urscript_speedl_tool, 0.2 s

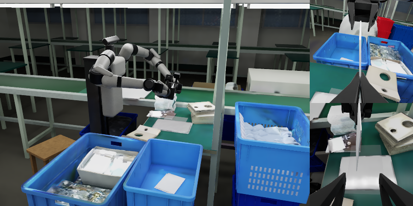R 85 537 1613, 22 48 85, 95 8 -29, 45. L 121 565 1784, -24 5 -97, -96 -16 23, 2. Camera 812, 0 34 94, 100 0 0

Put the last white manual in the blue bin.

speedl(in_tool([0.001, -0.003, 0.046, 0.09, 0.14, -0.02]), a=5) # right
rq_move(128) # right
speedl(in_tool([0.006, -0.017, 0.041, -0.08, -0.02, 0.20]), a=5) # left
rq_move(255) # left
